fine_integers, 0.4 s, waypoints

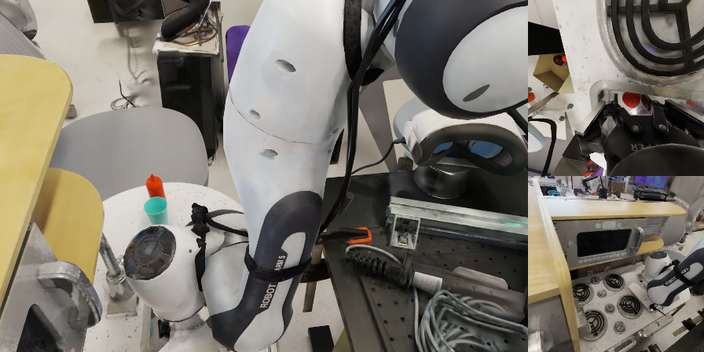R 548 -76 -39, -13 -15 -98, 98 12 -15, 56. Camera 487 277 697, -7 -71 -70, -99 10 0
54831,-7636,-3851,20560,23509,-3134,5644

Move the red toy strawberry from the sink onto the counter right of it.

55130,-7657,-4070,20535,23557,-2982,1280
